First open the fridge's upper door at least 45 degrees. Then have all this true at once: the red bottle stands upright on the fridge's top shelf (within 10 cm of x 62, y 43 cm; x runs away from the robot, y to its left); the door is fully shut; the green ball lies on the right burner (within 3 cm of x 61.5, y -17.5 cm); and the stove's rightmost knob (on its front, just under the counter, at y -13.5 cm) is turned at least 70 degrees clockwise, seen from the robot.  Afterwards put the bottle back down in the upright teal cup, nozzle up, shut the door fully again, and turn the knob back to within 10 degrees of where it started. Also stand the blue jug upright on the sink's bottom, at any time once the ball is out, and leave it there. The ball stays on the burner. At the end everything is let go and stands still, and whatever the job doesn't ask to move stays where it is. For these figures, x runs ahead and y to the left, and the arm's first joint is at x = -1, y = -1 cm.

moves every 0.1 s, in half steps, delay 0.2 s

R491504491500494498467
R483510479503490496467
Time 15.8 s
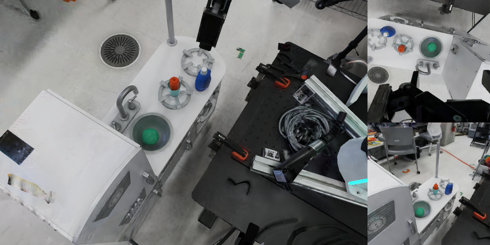C570 R512617337489599493469490405088e624524289

R466520458503480492460
R448526443506470489462
R444526444508468489472
R438528443508466487482
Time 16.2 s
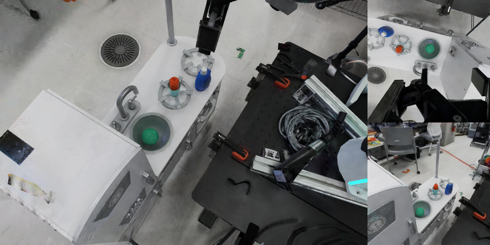C570 R510619333491599493473491404060e622524289

R434528445508464487492
R434528445508464487500
R432530443508464485500
R433530441508462485500
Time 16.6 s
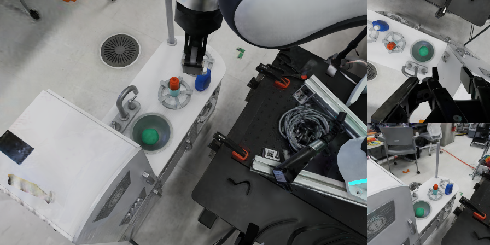C570 R503623324497600495487495401037e616524291

R435528441507464483500
R435528439507462483500
R435528439507462481500
R437526441507464483500
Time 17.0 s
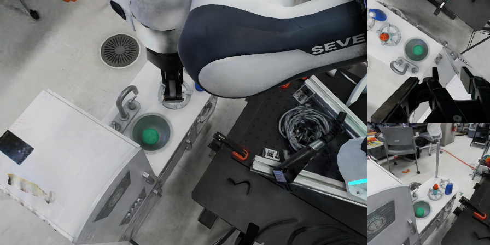C570 R494628314503600500504499400037e605525293

R437526439507464481500
R435528439507462481500
R437526441507464481500
R435528439509464483500
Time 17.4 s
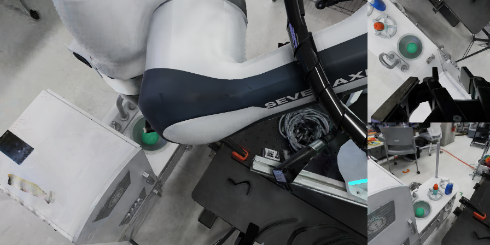C570 R485634303510599505524502403037e592528294

R433528439509462483500
R435526439509464483500
R433526439507464481500
R431528438507464481500
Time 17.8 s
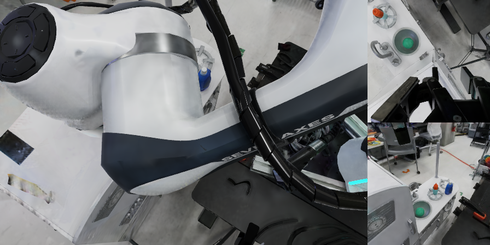C570 R477639293515598511541504409037e580532294

R431528440509464481500
R429530440509464483500
R429530438509464483500
R429528438509464483500
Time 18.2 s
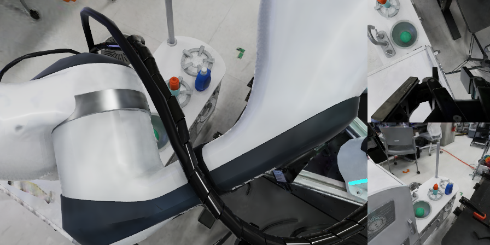C570 R470642284519597517555503417037e569538293

R433536441509468483500
R434546443506470485500
R445546455506476487500
R456560469504484488500
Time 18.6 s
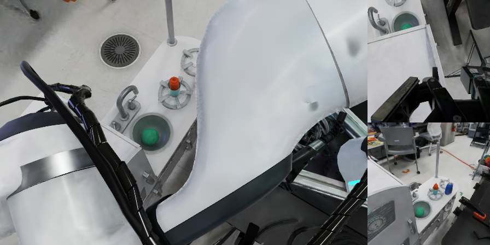C570 R460648273522594525571502429037e557549288

R467572480503490492500
R475564490503494494500
R486566502505496497500
R489570506
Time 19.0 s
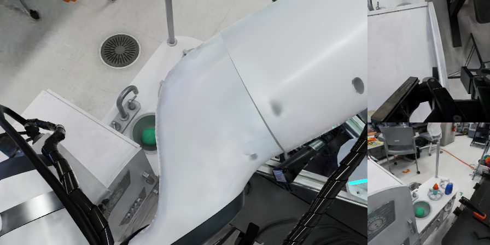C570 R456657267523593527576500435037e549559285

R489548506
R489528506
R494510501502500502500
R499498496501502504500
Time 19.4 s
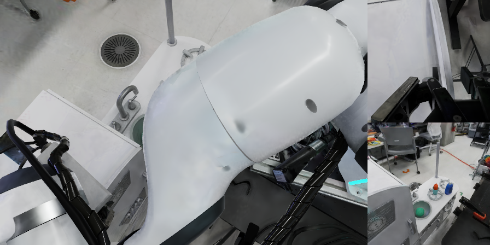C570 R456668267526592528577498436037e546564284

R510496485503512505500
R524496476503520505500
R538494466502532502500
R547494459500540502500
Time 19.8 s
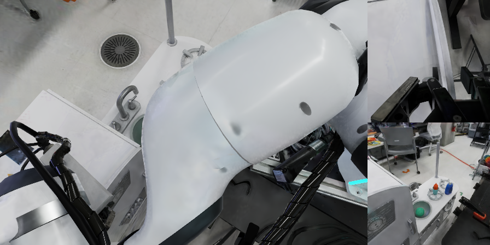C570 R456669266526592528575499434037e545565284

R552490454500548500500
R555488450500554500500
R554486444500556500500
R552486443502556498500
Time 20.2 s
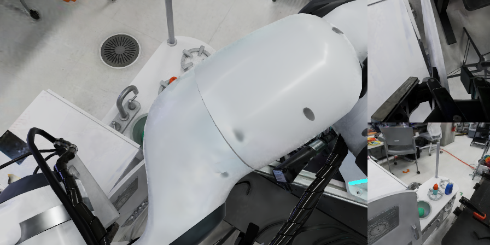C570 R460670261530593523562499421037e546564283

R546484441502556498500
R542484440502556498500
R536484441502552498500
R532484442502550498500
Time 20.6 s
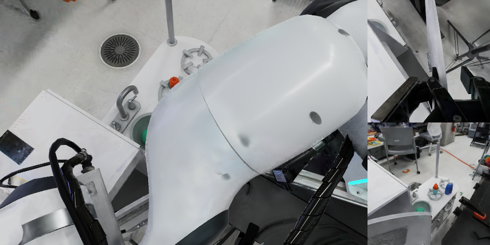C570 R465671253535593513538499407037e546564283

R525484447502540498500
R520484453502532500500
R516486466502522500500
R512486476502516500500
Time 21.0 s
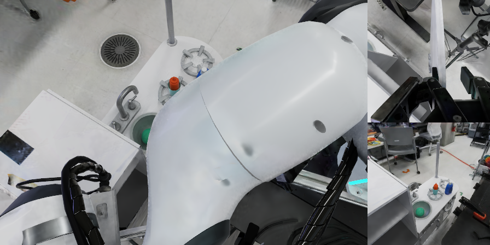C570 R468670245538592506516499401037e546563282

R508484489502510502500
R505482495500508502500
R498464510500506502500
R490446523
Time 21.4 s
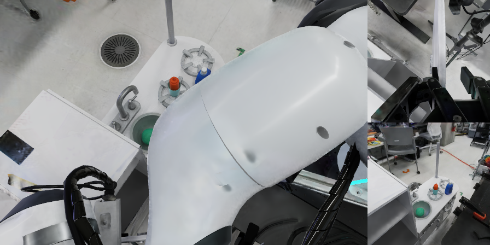C570 R468670243538592504510500401037e547563281

R478416535
R473392544
R477396541
R484412534
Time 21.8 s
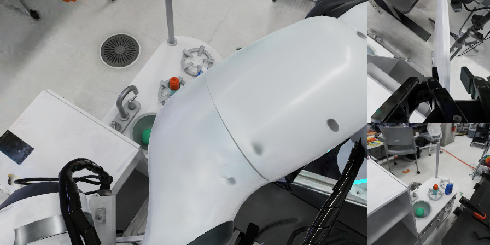C570 R466667245536593504509501400037e547562281

R495444519
R505470509497500493500
R510484504497500493500
R510490502497498493500
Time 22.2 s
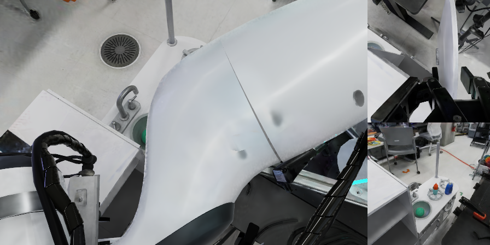C570 R461654250535593504507501400037e548561283

R508490503
R508490503
R504492503
R502496500
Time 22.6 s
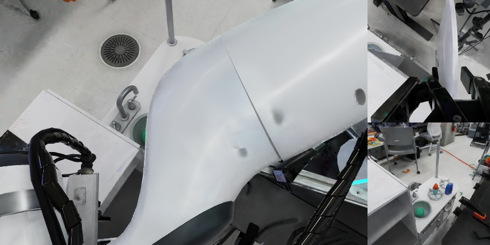C570 R462653250537593503508501400037e548561283

hold
hold
hold
hold
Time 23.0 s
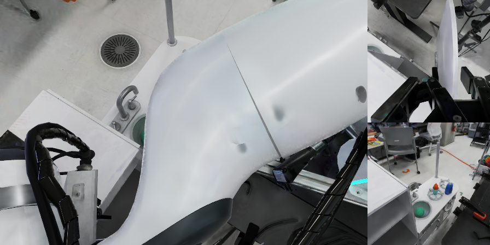C570 R463652251538592503508499400037e548561283

hold
hold
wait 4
R504502511502500502521
R507504521502500502521
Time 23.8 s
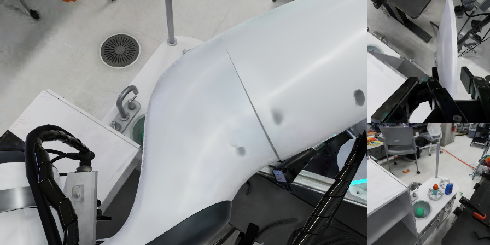C570 R462652250538592503508499400037e548561283

R519512548501496506540
R529520570498494510530
R530516566498494510520
R540514577498494512515
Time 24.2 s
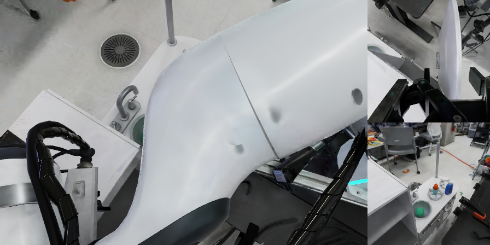C570 R463653253538592503509500400064e548560283

R545512582500492514505
R550514591499490516500
R547510572500492514500
R551510575502492514500
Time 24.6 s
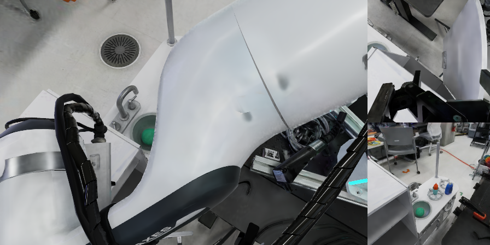C570 R465657263535594502511498401083e552555288

R550512577501490516500
R553516587501488518500
R547512570502490514500
R551512575502490514500
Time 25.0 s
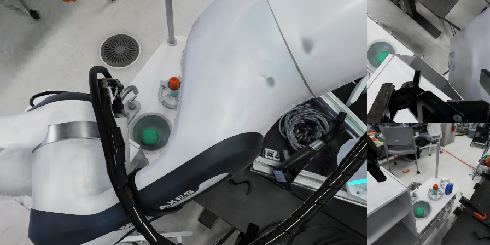C570 R469660274531595502514498401083e557549291

R550512577501490516500
R551516585501488518500
R546510568502490514500
R547512570502490514500
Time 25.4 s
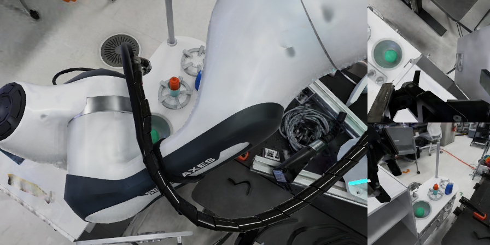C570 R473663284526596502517497401083e562544295

R545516572503488517500
R546522578503488519500
R545536582501488518500
R540546579501488518500
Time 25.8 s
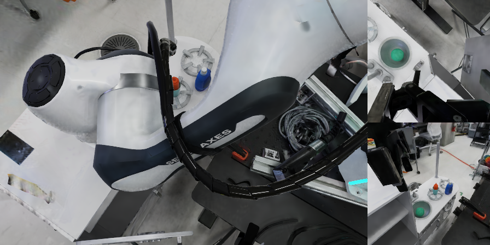C570 R477666295522598502520497402083e566541298

R534548568501488516500
R524560554501488516500
R513568543499488516500
R504580537500488514500
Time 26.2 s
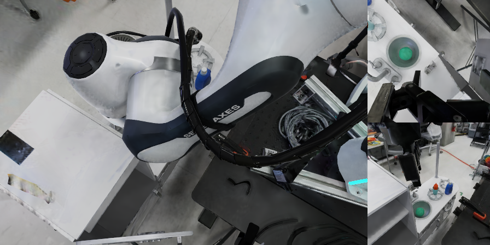C570 R480673307516599502523498403083e568540301

R499590534498488514500
R493596533498488514500
R491600533498488514500
R492572523498490512500
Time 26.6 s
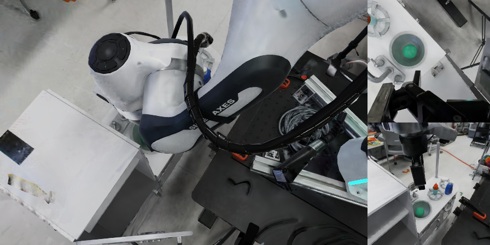C570 R481684313511599501526498404083e565543304

R490570523498490512500
R484570524498490512500
R479578527498488514500
R483562519498490512500
